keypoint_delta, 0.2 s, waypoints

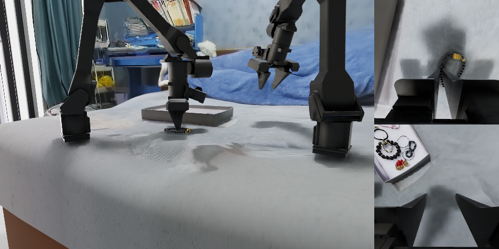R 279 45 929, -17 94 29, 87 0 50, 59. L -30 157 801, -1 100 0, 1 0 -100, 3. Camera 172, 0 19 98, 100 1 0

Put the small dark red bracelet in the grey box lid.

R500500500496500498504500502 L500474500502500505502500496
